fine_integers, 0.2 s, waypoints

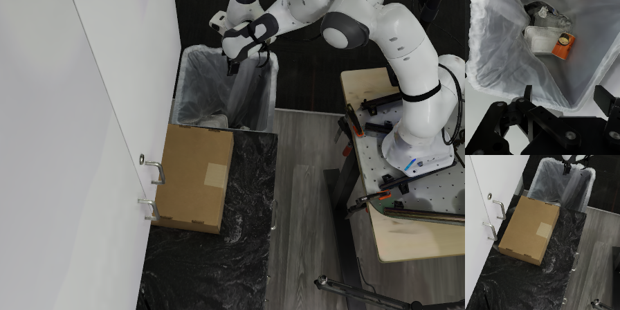R 518 -412 26, 17 2 -99, -10 99 0, 83. Camera 624 741 1714, -5 -43 -90, -99 11 0
51767,-41192,2596,-1524,29648,162,8291

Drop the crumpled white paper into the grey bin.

51726,-41111,4837,-1521,29651,162,8775
